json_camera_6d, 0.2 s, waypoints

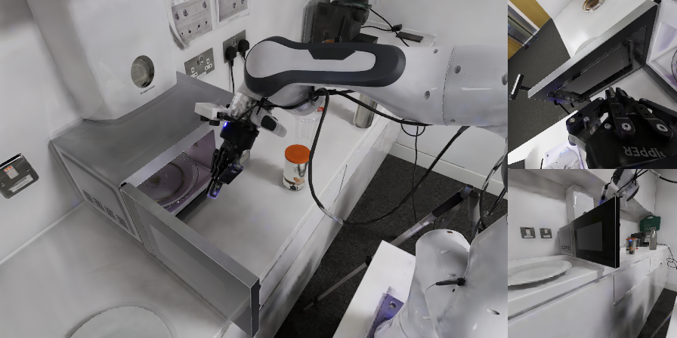R -90 48 706, -43 90 10, -40 -29 87, 10. Camera 769, -1 -71 -70
{"arm": {"position": [-0.090, 0.048, 0.706], "rotation": [-0.810, -0.332, -0.484, -0.401, -0.290, 0.869], "gripper": 0.010}}

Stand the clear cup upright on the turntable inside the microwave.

{"arm": {"position": [-0.021, 0.027, 0.739], "rotation": [-0.739, -0.434, -0.516, -0.405, -0.326, 0.854], "gripper": 0.023}}
